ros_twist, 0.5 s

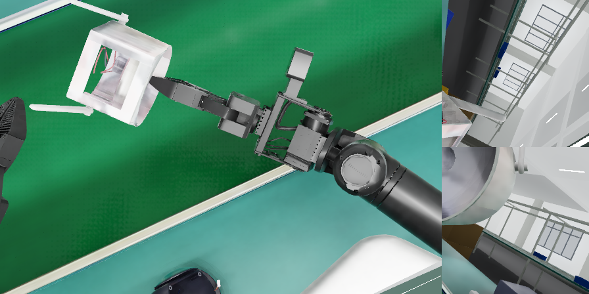R 513 8 258, 71 69 9, 35 -25 -90, 4. L 509 195 375, 67 -74 12, -70 -56 45, 0. Camera 183 50 1055, 23 -11 -97, -42 -91 0

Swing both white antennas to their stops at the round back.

right_twist: {linear: {x: 0.001, y: -0.001, z: 0.000}, angular: {x: 0.00, y: 0.00, z: 0.00}}
right_gripper: {position: 0.000}
left_twist: {linear: {x: -0.125, y: -0.134, z: 0.019}, angular: {x: 0.00, y: -0.01, z: 0.00}}
left_gripper: {position: 0.000}
